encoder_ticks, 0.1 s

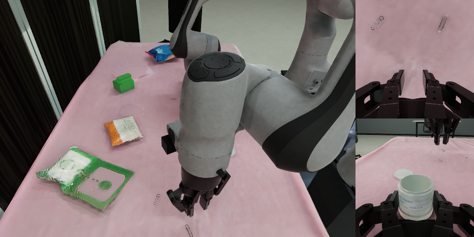R joints 6 39 7 -126 84 110 152, 415 68 26, -18 94 -29, 98 19 -1, 47. L joints -6 15 21 -142 -13 157 41, 456 391 51, 2 0 -100, -86 -51 -2, 28. Camera 481 653 507, 5 -77 -64, -100 -6 0
2113,2495,2129,619,3008,3305,3774,47,1984,2214,2286,427,1898,3834,2514,28

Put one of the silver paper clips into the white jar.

2113,2495,2129,619,3008,3305,3774,7,2022,2255,2275,480,1889,3802,2589,28
